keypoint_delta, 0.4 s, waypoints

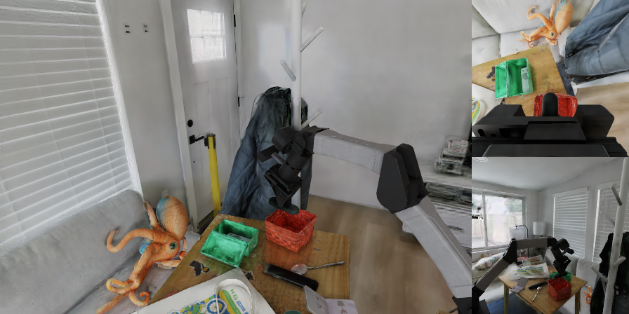R 128 476 790, -40 86 31, 64 2 77, 33. Camera 623, -2 36 93, 100 6 0

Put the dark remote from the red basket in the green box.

R377548465455456518431455511
